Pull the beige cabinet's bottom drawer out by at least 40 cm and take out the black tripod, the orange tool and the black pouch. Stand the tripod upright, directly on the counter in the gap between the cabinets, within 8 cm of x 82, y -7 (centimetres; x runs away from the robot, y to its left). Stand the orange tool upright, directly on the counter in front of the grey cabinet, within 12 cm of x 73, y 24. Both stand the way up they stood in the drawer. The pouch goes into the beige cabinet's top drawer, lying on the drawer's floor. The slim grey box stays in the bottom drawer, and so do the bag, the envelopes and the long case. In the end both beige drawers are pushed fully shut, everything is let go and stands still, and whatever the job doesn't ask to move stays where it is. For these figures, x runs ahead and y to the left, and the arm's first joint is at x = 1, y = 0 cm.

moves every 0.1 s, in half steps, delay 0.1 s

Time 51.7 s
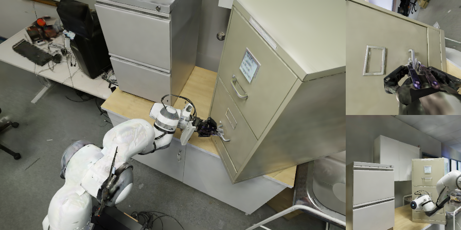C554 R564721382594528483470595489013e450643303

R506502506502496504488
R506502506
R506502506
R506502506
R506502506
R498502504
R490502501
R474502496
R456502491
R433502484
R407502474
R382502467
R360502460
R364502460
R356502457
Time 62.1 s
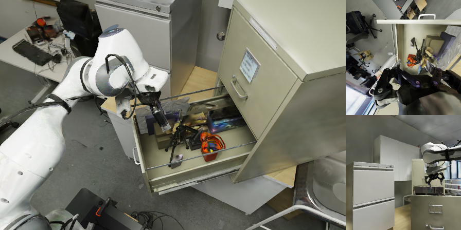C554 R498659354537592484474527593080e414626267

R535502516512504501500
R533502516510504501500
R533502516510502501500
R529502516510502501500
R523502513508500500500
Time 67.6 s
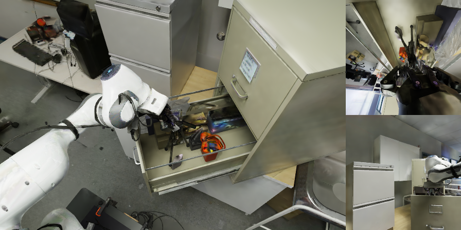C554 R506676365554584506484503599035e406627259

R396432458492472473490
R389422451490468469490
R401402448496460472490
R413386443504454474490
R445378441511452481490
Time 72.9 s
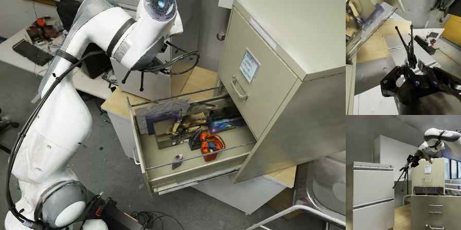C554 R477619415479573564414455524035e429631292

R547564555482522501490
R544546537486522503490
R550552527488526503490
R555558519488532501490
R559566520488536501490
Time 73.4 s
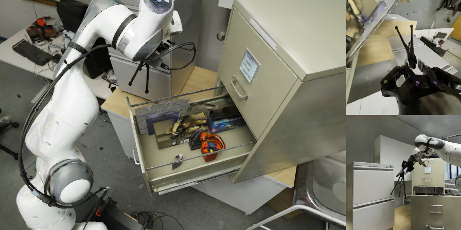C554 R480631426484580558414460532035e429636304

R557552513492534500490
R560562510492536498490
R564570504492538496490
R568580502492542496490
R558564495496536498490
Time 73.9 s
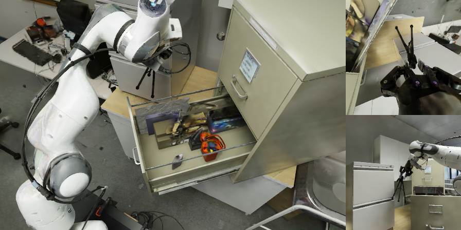C554 R486643431496584554419466547035e426637307

R556568493496536498490
R561572492494536498490
R565582492494540498490
R557568491496534498490
R558572493494534496490
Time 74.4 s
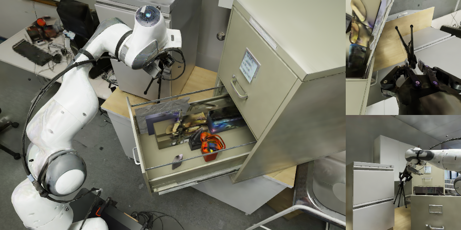C554 R492656433508587549426472561035e422637308

R560576496494536494490
R566584498492540492490
R558566493494534494490
R560568496494536492490
R564570496494538492490
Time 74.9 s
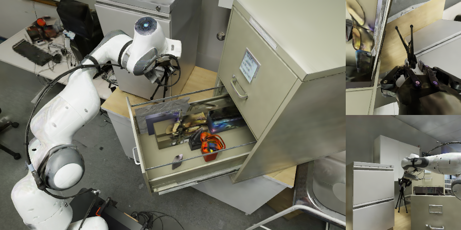C554 R497669435517589543435478573035e420639311

R570578496493540490490
R563562492494534492490
R566566494495534490490
R570568494495536488490
R575572492493538488490
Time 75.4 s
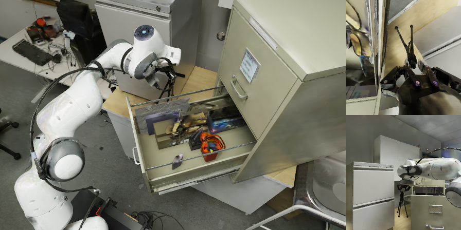C554 R502682438527590535446484583035e417643318

R580580495493540488490
R584582497493542486490
R578566497495536486490
R578564499493536486490
R578564501493538486490
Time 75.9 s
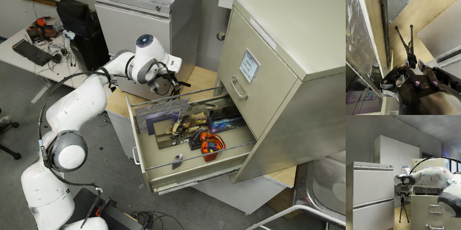C554 R509698439536590523460492591035e416651326

R574554500495534486490
R572560498495532488490
R568564496495532490490
R562568494496528492490
R557574491496524492490
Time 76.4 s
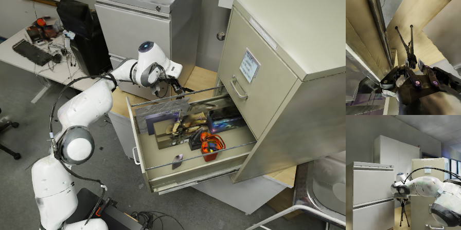C554 R515712442544589513473499596035e418661334

R549564487498518494490
R543552489502514494490
R539534488504510494490
R537524486506510496490
R535512482506510496490
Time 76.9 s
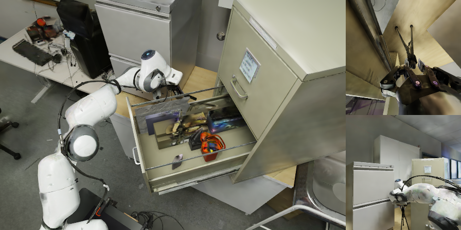C554 R517725443546588508478502598035e418667338

R533508478504510498490
R531508478504510498490
R531508478504510498490
R531508478504510498533
R531508478504510498533
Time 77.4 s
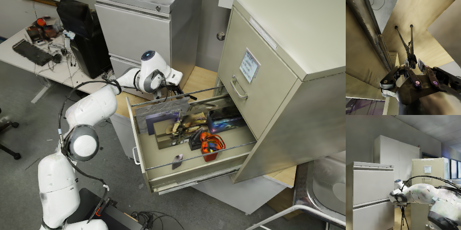C554 R518726443547588509478502598035e418667338

R525506477502508500533
R515502485502504502526
R502494492502502504518
R494490498502500504510
R490490501
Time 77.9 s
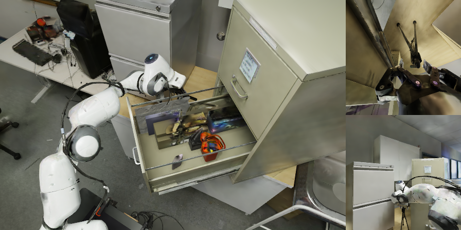C554 R522727440548587508482501598067e420667337

R492496500
R496502498
R498506496
R500506496
R500504496
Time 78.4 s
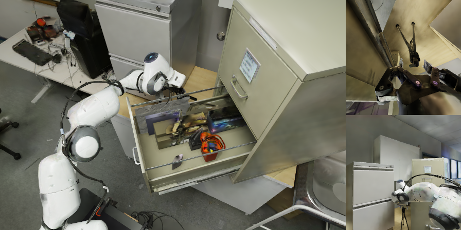C554 R521726441547588509482499598068e420665337

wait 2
R490480497
R480462495
R468438494
R462418492
R467406488
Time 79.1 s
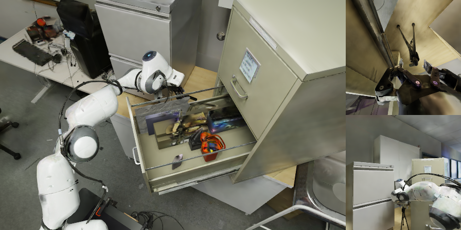C554 R519723440547588508481501598068e419664336

R473402484
R485402483
R493402482
R499404484
R501406486
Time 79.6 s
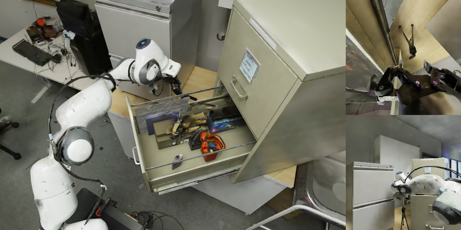C554 R515706438547588509481500598068e418658331

R502432492
R504460498
R504482500
R504496504
R504498504
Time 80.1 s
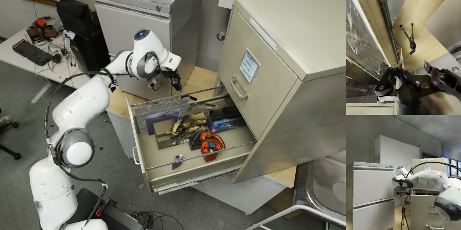C554 R515696436546588509482500598068e420655329

R504498504
R504498506
R504498506
R504500506
R504502504
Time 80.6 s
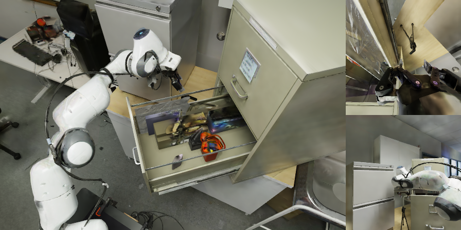C554 R515695436547588508482500598068e420655330

hold
hold
hold
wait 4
R486478495506506504500
R475458490510514507500
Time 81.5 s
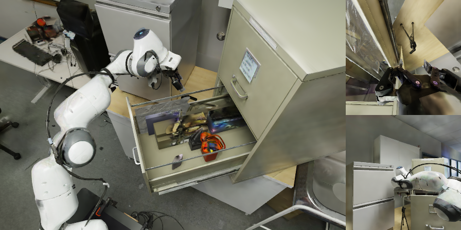C554 R515695436548588508482501598068e420656330

R457426481515524511505
R443400475519530515505
R436386464521536517508
R436384458521540519500
R455404443519544519506
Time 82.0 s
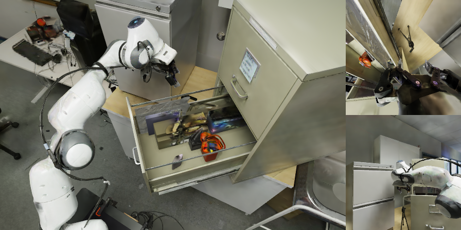C554 R509682433544590508499492600076e421653327

R476428432515546517500
R505460422511546515500
R523482415507546512500
R524498429506536508500
R530512428502534508500
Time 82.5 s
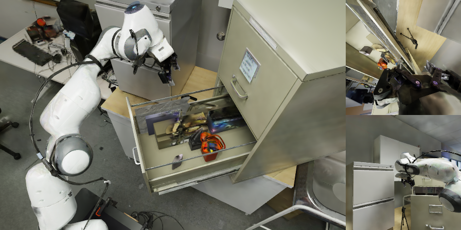C554 R507669420538592504527485595080e423648322

R535520422500534508500
R537524416498534508500
R541526412498534506500
R543528412498534506500
R543530410498534506500
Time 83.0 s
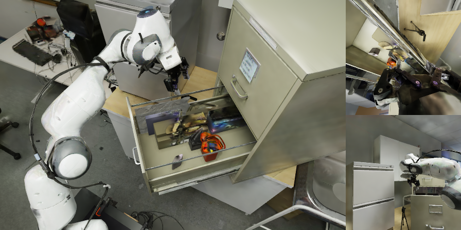C554 R516671407535594496546487588080e424646320

R526524435500524506500
R528528438500524506500
R532530434500526506500
R541536422498530508500
R532528438498522506500
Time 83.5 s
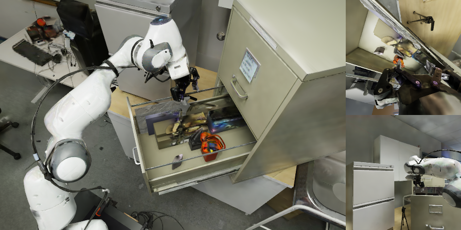C554 R524675395531594489561489579080e425645318

R534534438498524506500
R534538438500528506500
R538546432498532506500
R544558432498532508500
R544562440498532508500
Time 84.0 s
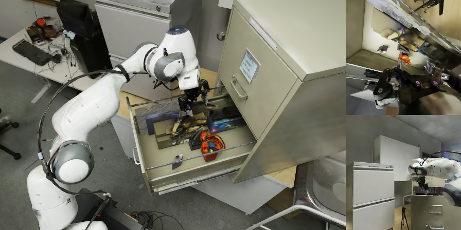C554 R531681384525595483573493568080e428645318

R537564454498528508500
R528560470500524508500
R515544483500516506500
R511536491500514504500
R506532492502512504500
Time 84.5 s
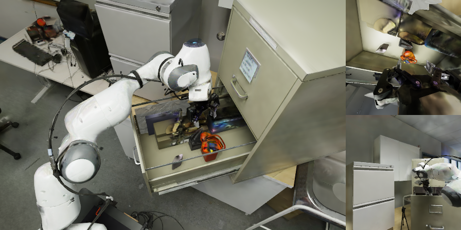C554 R538690375519595477582497557080e432647319

R506528494502512504500
R506528494502512504500
R508526494502510504500
R508524494502510504500
R508522496502510504500
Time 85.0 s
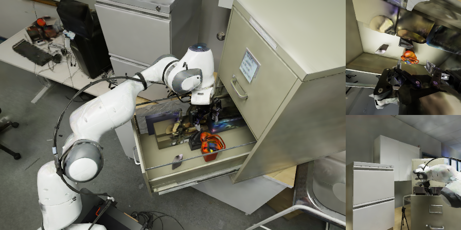C554 R540694373516596475586499552080e434648320

R506520496502508502500
R504514500502506502500
R502510504
R500508506
R500506506
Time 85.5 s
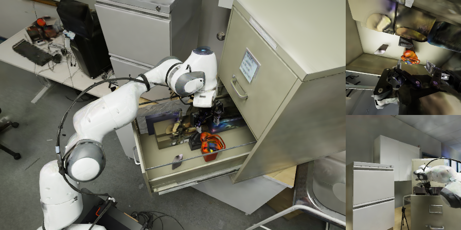C554 R541696372514596475587500549080e436649321

R500506506
R500506506
R500504504
hold
hold
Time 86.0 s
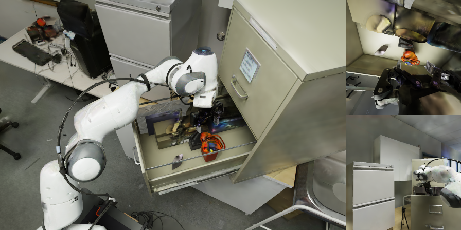C554 R541696372513596475587500549080e436649321

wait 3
R502522494500502498500
R507544486498504498500
R511568481
R515586477496502496500
R515590477
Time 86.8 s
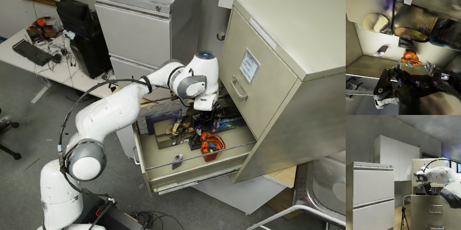C554 R542701371512596474589501546080e436650321

R511588477
R509580477
R507574476
R505560480
R505550482
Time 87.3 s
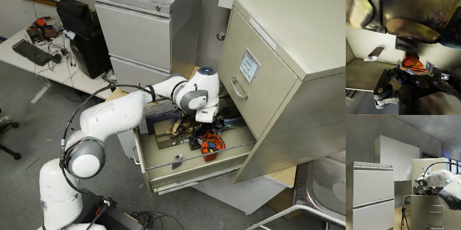C554 R545716367512595472589502545080e434651323

R503542486500496496500
R503538486500496496500
R503528490502496494500
R502518492502496494500
R500510496500496494500
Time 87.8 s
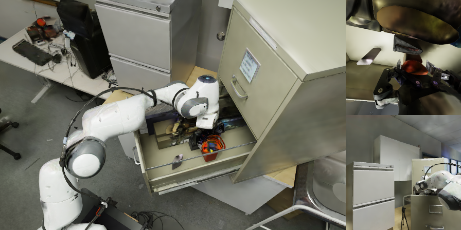C554 R546723365512595472590502544080e433651323

R498504496500496496500
R498504496500496496460
R498504496500496496460
R498502494500496496460
R500500494500496496460
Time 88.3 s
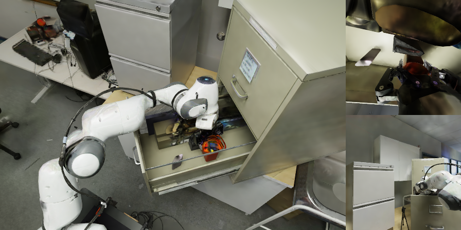C554 R545724365513595472589501545067e433650323

R500500494502498498460
R500500494502498498460
R500500494502500500460
R502500494
R502500494
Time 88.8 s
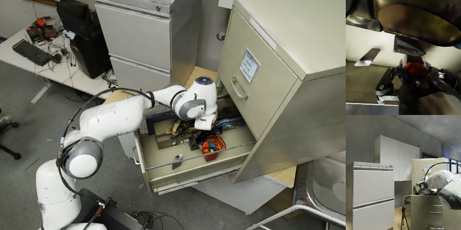C554 R545724365514595473589500546066e432649322

R502500494
R502500496
R502480492
R505460490
R503428486498496500490
R499398486498494500490
R483364491498480504490
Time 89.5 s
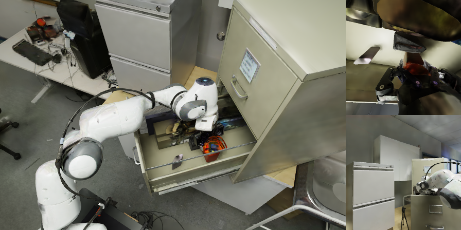C554 R546722363515595473589499546066e431648321

R466338496496468506490
R466364502498472506490
R456356503498466506490
R450348503494458506490
R437338512494450506490
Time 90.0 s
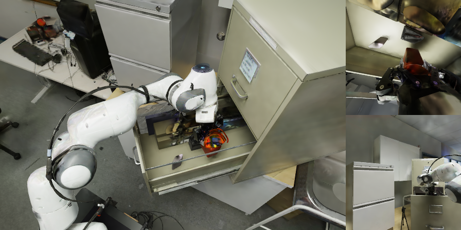C554 R543703362518595474581501559066e430642314

R447368515496462504490
R440366525498460502490
R457402515498472502490
R469426508496482502490
R482446501496490500490
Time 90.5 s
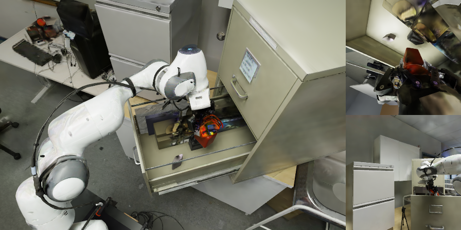C554 R535686365521595478566503575066e428636306

R490458497494494500490
R492460500494494498490
R492460502496496500490
R494462504
R496470504
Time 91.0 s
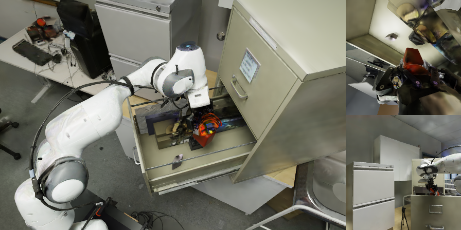C554 R533683364521595477564505577066e428636305

R502480504
R506492500
R506502498
R508506498
R506506498
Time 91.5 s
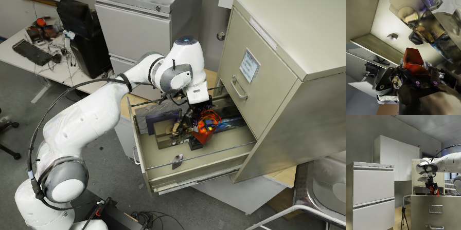C554 R533680365522595477563504578066e428636305

R504504502
R500502504
R500500504
R498498504
R498498504
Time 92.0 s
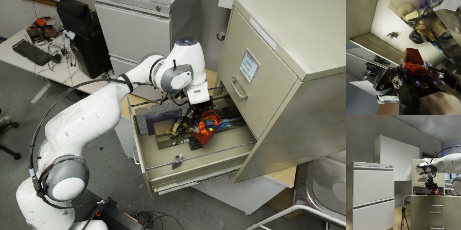C554 R533680364522594476563505577066e428637306

hold
hold
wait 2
R471472524502484500490
R445442547504468500490
R418420571506454498490
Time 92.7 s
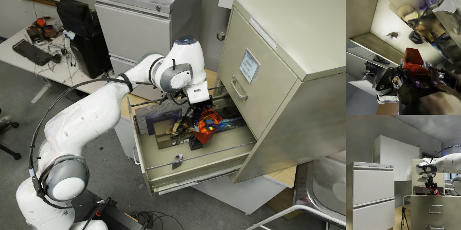C554 R533679366523594477561505579066e427636306

R399408584508448496490
R401420576506454498490
R412436565506460498490
R429452556504464498490
R452470535502474498490
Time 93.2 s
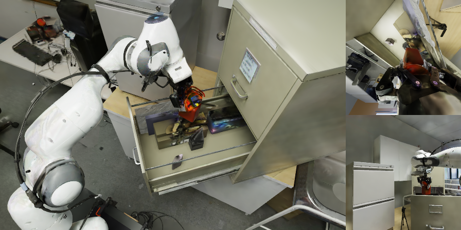C554 R517664382530595490536499593066e424634301

R454474537500476498490
R451472543500474496490
R443468553502470496490
R449474543502476496490
R445478549502474496490
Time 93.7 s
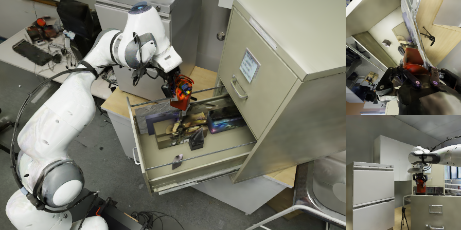C554 R507659391531595497520496598066e423633300

R443482553502470496490
R436482560502466496490
R451486549502474496490
R449494555502472496490
R446502561502470496490
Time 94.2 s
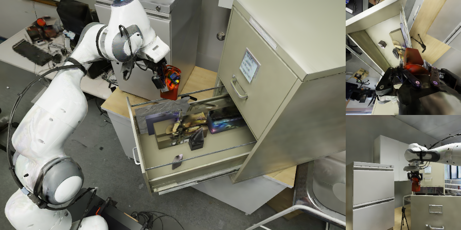C554 R497656400532595503504495600066e421633301

R438506570502466496490
R452506559502474496490
R450516561502474496490
R450524565500472496490
R444534573500468498490
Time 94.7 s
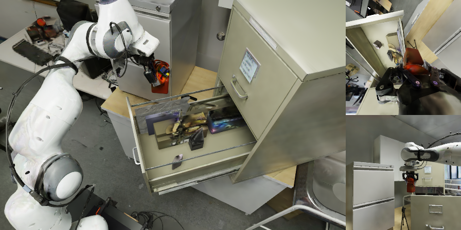C554 R486656409531595508487496599066e419634302

R454532563500474498490
R454542563500474498490
R456550564500472496490
R450558567498468498490
R457552556500474498490
